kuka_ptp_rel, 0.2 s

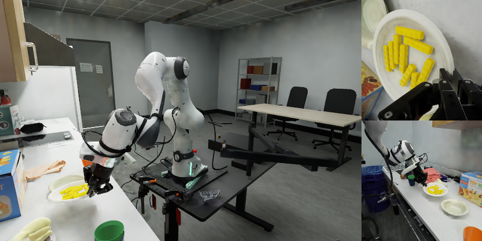R joints 11 17 8 -115 -42 125 28, 597 96 285, 18 -47 -86, -25 83 -50, 11. Camera 869 803 707, -71 -67 -22, -69 73 0

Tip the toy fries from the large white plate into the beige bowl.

PTP_REL {A1 -1.85, A2 0.44, A3 -0.39, A4 3.23, A5 5.50, A6 -2.94, A7 -0.27}
GRIP(0.2)
